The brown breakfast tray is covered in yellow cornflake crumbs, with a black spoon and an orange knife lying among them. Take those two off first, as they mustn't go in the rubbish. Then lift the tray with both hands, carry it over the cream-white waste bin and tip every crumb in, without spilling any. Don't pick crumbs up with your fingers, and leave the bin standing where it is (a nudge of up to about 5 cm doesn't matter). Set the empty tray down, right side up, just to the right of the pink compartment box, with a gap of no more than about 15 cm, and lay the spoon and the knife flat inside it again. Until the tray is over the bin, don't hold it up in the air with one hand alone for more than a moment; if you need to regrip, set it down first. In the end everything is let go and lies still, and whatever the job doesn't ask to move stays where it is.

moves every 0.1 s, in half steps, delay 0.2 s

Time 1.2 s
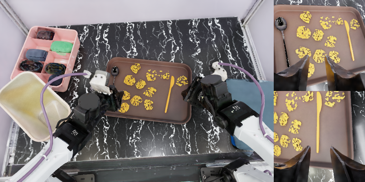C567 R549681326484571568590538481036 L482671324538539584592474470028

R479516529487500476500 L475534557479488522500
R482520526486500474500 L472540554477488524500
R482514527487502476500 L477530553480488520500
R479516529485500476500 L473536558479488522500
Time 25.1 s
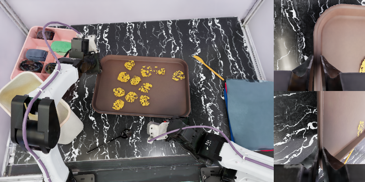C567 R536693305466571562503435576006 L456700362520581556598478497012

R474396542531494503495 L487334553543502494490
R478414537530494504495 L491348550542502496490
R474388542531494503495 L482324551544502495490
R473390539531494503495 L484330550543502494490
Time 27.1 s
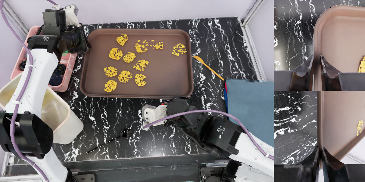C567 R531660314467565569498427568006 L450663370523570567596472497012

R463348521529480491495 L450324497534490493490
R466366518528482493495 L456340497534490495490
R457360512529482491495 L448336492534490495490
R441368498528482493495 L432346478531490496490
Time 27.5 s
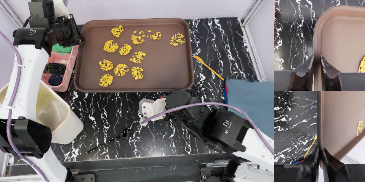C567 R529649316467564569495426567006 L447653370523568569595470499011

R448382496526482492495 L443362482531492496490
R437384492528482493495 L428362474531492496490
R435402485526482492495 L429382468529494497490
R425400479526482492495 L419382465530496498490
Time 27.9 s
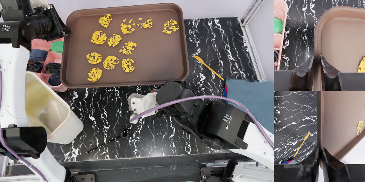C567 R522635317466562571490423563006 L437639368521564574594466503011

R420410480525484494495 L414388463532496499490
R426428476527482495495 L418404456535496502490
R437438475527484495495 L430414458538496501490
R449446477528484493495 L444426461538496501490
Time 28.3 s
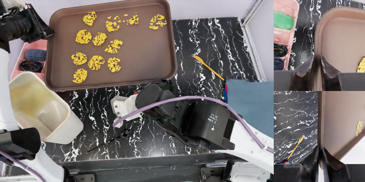C567 R511629315465561571485421559006 L425634363520562576592461507011

R455448484527486495495 L454426475539498503490
R465448492527488495495 L467424490538500505490
R472450494527490495495 L476426496540502506490
R476448496527490495495 L478426496540500506490
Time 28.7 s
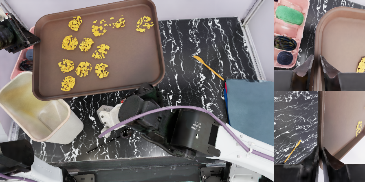C567 R503629311463559572480420556006 L416634355519560578590458510011

R476448496527488495495 L479426494540500506490
R478448496527488497495 L480422495540500508490
R479448499527488497495 L482420498540500508490
R477450498527488497495 L481422500538498507490
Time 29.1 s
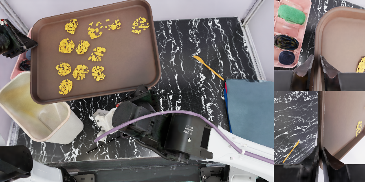C567 R501630310464559572478419554006 L413636353520558579589456510011

R475454498527490497495 L479426499537498509490
R477456498524490498495 L482426502535498508490
R482456498523490500495 L488426504535500510490
R485454499522492499495 L491424507532500511490
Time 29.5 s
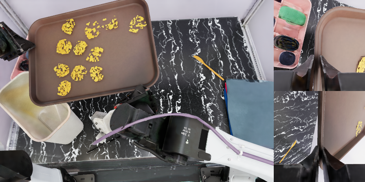C567 R500629309464557573475418552006 L411636352520554582588454509011

R485454499521492501495 L494422506532500511490
R488452498521492501495 L494422506532500511490
R488452498521492501495 L494422506532500511490
R488454498519492500495 L494426506529500513490
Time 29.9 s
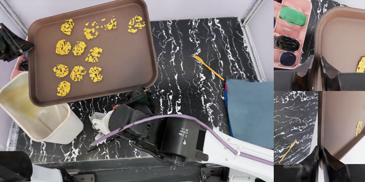C567 R499630309464557574475418551006 L411636352520553582588453508011

R491460501515492501495 L495440507524500511490
R496470501509492499495 L501462509516502508490
R499478502505492498495 L503482510509502503490
R501486498503492497495 L504494508
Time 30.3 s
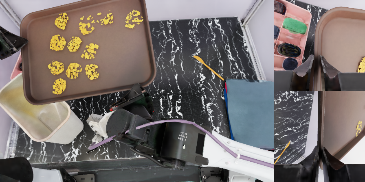C567 R498626309463551578475414545006 L409628351517545588590456506011

R501490498501494498495 L504500508
R501492496 L504504506
R501494496 L502504505
R499496496 L501506504
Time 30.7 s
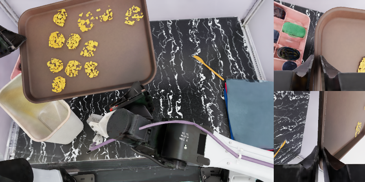C567 R498624310463549579473413541007 L409626352517542589590456504011

R499498497 L499506502
R497498497 L499506502
L497506501
R497500497 L497506501
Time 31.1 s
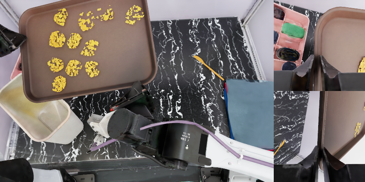C567 R498624310463549579472413541007 L409626352517542589590456503011

R497500497 L497506501
R497500497 L497506501
L497506501
L497506501
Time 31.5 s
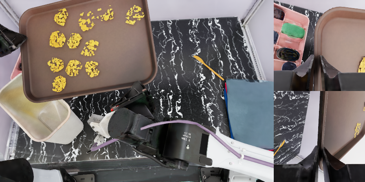C567 R498624310462550578472413541007 L410626352517542589590456503011

L497506501
L497506501
L497506501
R496496499504500499494 L494506498503500497490
R493492495510500495494 L492506497507500492490
R492488493514500490494 L491508495510498489490
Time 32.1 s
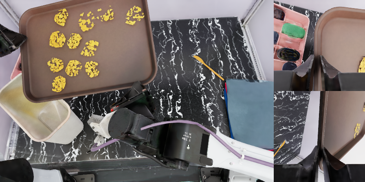C567 R498624309462550578472414542007 L409626352517542589590457503011

R490484492517500489494 L491498490515498488490
R489482496519502490494 L490488488517496489490
R490480499519504490494 L487482489517496489490
R489480502519506490494 L488482492516496491490
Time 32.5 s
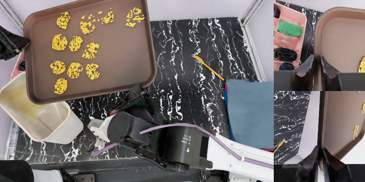C567 R498624308462551577468414541007 L410631352521540589588453501011

R489484502517506489494 L487486493514496490490
R490488505517508489494 L486490493512494491490
R489490507516510491494 L486490493511494493490
R489490507518510492494 L486486493511494493490
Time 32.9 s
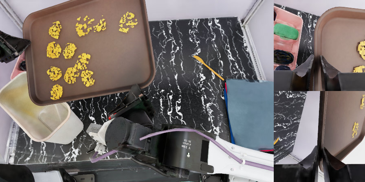C567 R497622306462549578463414536007 L410631351523533592585447497011

R489488507518510492494 L484482492511494493490
R486482503521510488494 L483480489514494490490
R483476500524510485494 L481480489515494486490
R480472497525510483494 L479482486518494485490
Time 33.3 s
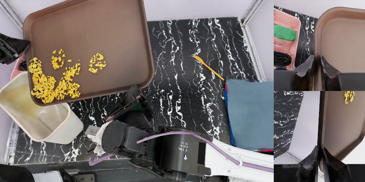C567 R496620305463548580460414533007 L410631351525528593583444495011

R480470495528510482494 L481480487519494483490
R481470493530510481494 L483476483521494482490
R482470491532510482494 L483472483523494483490
R483468489535512481494 L483468481526494482490
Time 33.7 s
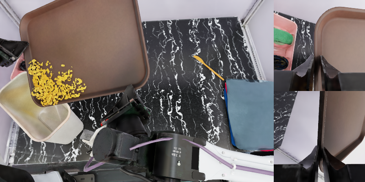C567 R494617304466545583453415526007 L408631350526520595579439491011

R481466489536512481494 L483466481526496482490
R479464486536512481494 L483466481526496482490
R480464484536512481494 L484464479526496482490
R481462482536512481494 L483462477526496482490
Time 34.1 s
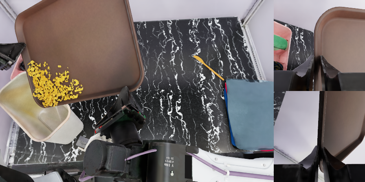C567 R491613301468539586446417517007 L407630348526507596573433485011

R481462481536514481494 L483462475524494481490
R481464481536514481494 L483460475526496482490
R480464478538514482494 L483460475524496481490
R481466476538516482494 L484460473526496482490
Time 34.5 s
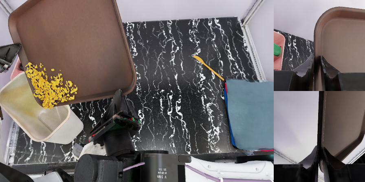C567 R488608297469531590439421507007 L405627346526494596567429478011

R481466476536516481494 L484462473524496481490
R481468476536516483494 L485468476521496482490
R482474479533516484494 L487474478519496483490
R485480484530518487494 L487478483516496485490
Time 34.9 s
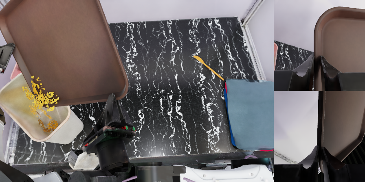C567 R485603292469523592433425496007 L403623343523481595562427470011

R490494492523518489494 L489490490510498489490
R491504495520518490494 L488494492507498492490
R491508497518518492494 L487500493505498491490
R489510496518518492494 L487504493505498491490
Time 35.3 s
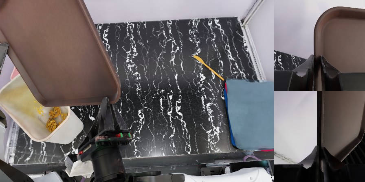C567 R483597289469516594430429489007 L402619340521472594558426465011

R491510497518518492494 L489504494503500491490
R489512494516518491494 L489504494505500491490
R492514497514518490494 L489506494503500492490
R497516503512518491495 L493508495500500494490
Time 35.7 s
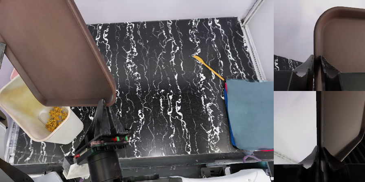C567 R482595287470511595429431485007 L401617339519467592556426462011

R498520506511518493495 L492510499
R499522508508518494495 L491512501
R499526508508518496495 L491514501
R501526509506516494495 L491514501
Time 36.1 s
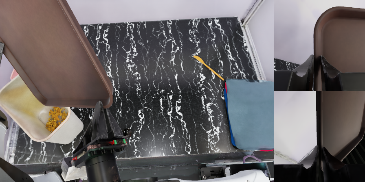C567 R481594286470509595428433483007 L401616338518464591554426460012

R501526509506516494495 L493514502
R499524508505514493495 L495514502
R499520508505512493495 L495512502
R502514507503508492495 L497508501
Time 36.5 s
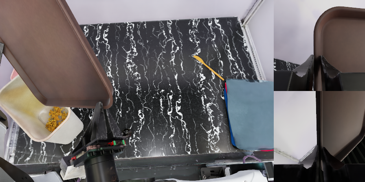C567 R481595286473507596428432484006 L401616338518464591554426460012

R502508505502504494495
R503504503
R501504503
R501502503
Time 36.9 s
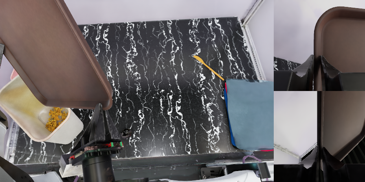C567 R480596286476506597427433486006 L400617339518465592555426461012

R501502503
R501502503
R501502503
hold
hold
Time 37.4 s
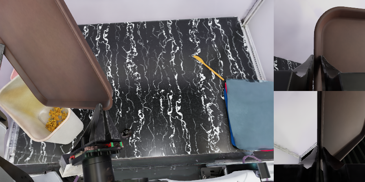C567 R480597286476506597427433486006 L400618339519465592554426461012

hold
hold
L501496498
L501496498
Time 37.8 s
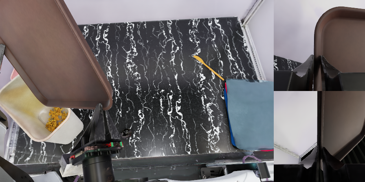C567 R480597286477506597427433486006 L400618339519466592554425461012

L501496498
L501496498
L501496498
L501496498
R515488516495498502495 L509482505497498503490
R530478530489496507495 L516468510491496507490
R549468547483494513495 L526452518486492514490
R564458557478490520495 L537432522486492521490
R572456560477490524494 L542422524487492523490
R575468563477488524494 L546436527486490522490
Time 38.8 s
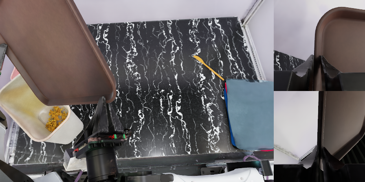C567 R482596289476509597426434488007 L401619340518472594554423467012

R571484564477490524494 L546454531485490524490
R566496564477490522494 L547468534483488524490
R546500544483492517494 L532476524489490519490
R543510541486492516494 L530484523491490520490
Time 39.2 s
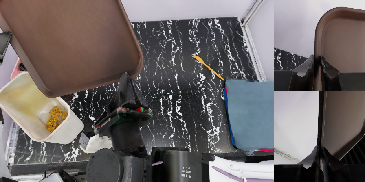C567 R495591301471517594432427493007 L409611345517483597560424476011

R543518541486492516494 L532486524494490521490
R555522549485490518494 L540486531494490521490
R540506536489492519494 L534474525500490519490
R537510532491492520494 L529478525502490518490
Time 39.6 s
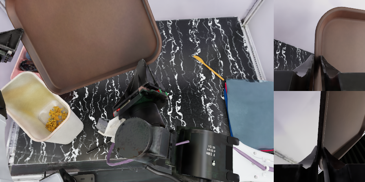C567 R502593309469523592434425497008 L414614349516493598564425484011

R532518535491492520494 L526486528503490520490
R539530546490490522494 L534496536501490522490
R529516532493492519493 L527488531504492518490
R523518530493490519493 L524496534505492517490
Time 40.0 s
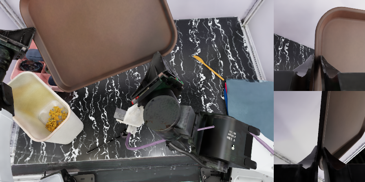C567 R512599317467530589437422502008 L422617353514501599568427491011

R519522530495490520493 L521502535505492517490
R526536539493490521493 L528514542502492518490
R518522528495490520493 L523510536503494516490
R511526523495490520493 L518520534501494515490
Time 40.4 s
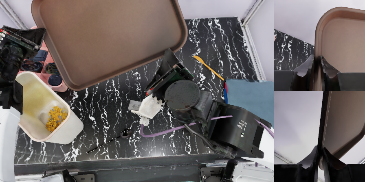C567 R519606324464534587440421506008 L427622355511506599571430496011

R506532524495490520493 L513528530500492517490
R513546528493490521493 L518542532498494518490
R506530519495490520493 L517536529499496515490
R501532515494490521493 L511540527497494514490
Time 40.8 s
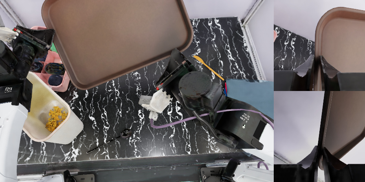C567 R524614328463537585442419510009 L430626358509510599574433500010

R497536514494490523492 L506542524496494516490
R502548518491490526492 L509552522493494519490
R496530511494490523492 L507542522496496516490
R492534510491492524492 L505546521494496517490
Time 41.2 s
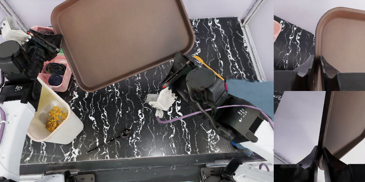C567 R528624333460542581444418515009 L434634359507517598576435506010

R490536509491492524492 L502546518493496519490
R495548515488492528492 L502554518491496520491
R490530509491492524492 L502542518493496519491
R493530513491492524492 L505546521491496518491
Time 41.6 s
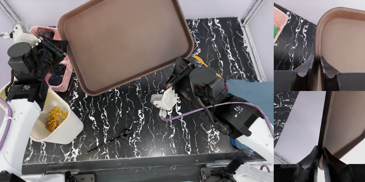C567 R531637336456548576448418522009 L436645359505527596579440513010

R494530517491494526492 L505546521491496520491
R498544525488494528492 L506556524488494521491
R491528520491494524492 L503546522491494520491
R491528524493494525492 L501548526491494520491
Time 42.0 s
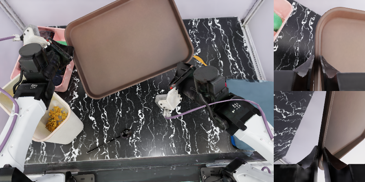C567 R535648338453553570451418530009 L438653359503535594581444518010

R495526532493494525492 L504546529491492520491
R505536540492494527492 L511550534490492522491
R496518535496494524492 L506538532493494519491
R497512539500494523492 L506532536495492520491
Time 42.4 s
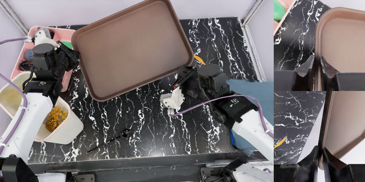C567 R538659340450559563455420538009 L441662360501544590583450524010

R498504548505492523492 L507526541498492518491
R504512559506492524492 L515530548497492520491
R499498551509494522492 L507522545500492519491
R497502550510494520492 L506530543498490518491
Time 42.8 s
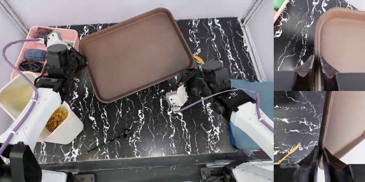C567 R543671343446564555457423547009 L445671361498552586585455528009

R496500554512492521492 L504532542496490516491
R500510564512492521492 L509538546496490518491
R495498556514494520492 L502532541498490516491
R491502554513492517492 L498542535496488516492
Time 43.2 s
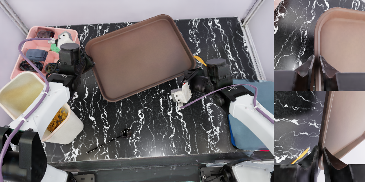C567 R547680347444566550460425553009 L450678364496556582586460532009

R490504556513492517492 L498544535496488516492
R495516566513492517492 L501552539494488517492
R491500561515494516492 L497540537496490516492
R487500559515494516492 L492544533496488516492
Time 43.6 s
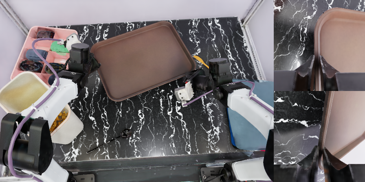C567 R550689350441567545461428557009 L452686365494560579586463535009

R484498562518494515492 L490544533498488516492
R486504569517492517492 L492548535498490516492
R485498567518492515492 L489546532498490516492
R481488563521494514492 L485540531501490515492
